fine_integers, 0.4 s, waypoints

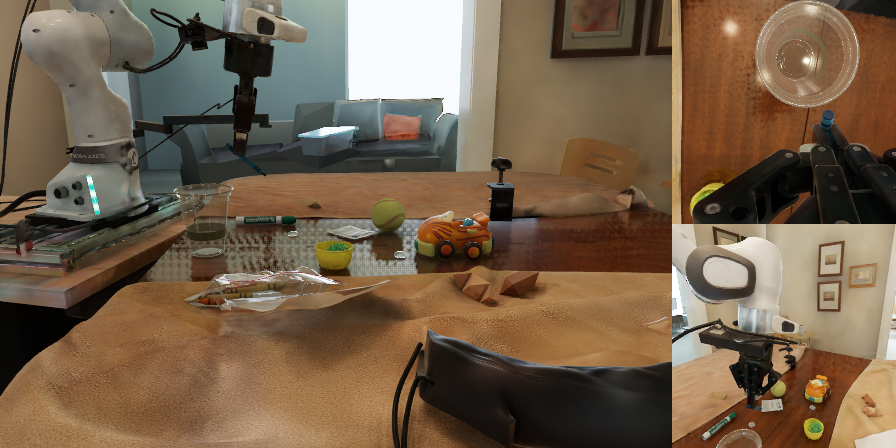R 360 -141 177, -16 -2 -99, -41 91 4, 7. Camera 724 -949 273, -24 94 -25, 97 24 -1
36003,-14130,17673,6256,-29152,-159,655

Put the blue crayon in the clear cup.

30484,-17003,19932,5952,-26871,1115,48
